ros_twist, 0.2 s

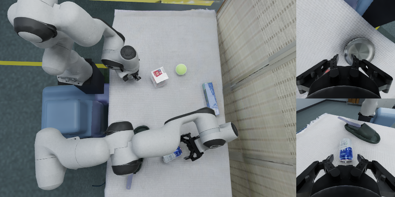R 605 -235 78, -64 -31 -71, -43 90 -1, 84. L 335 211 54, 0 0 -100, -59 81 0, 45. Camera 426 -173 1243, 0 19 -98, 100 -1 -1

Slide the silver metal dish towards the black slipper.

right_twist: {linear: {x: 0.000, y: 0.000, z: 0.000}, angular: {x: 0.00, y: 0.00, z: 0.00}}
right_gripper: {position: 0.084}
left_twist: {linear: {x: -0.003, y: 0.000, z: 0.002}, angular: {x: 0.00, y: 0.00, z: 0.00}}
left_gripper: {position: 0.045}
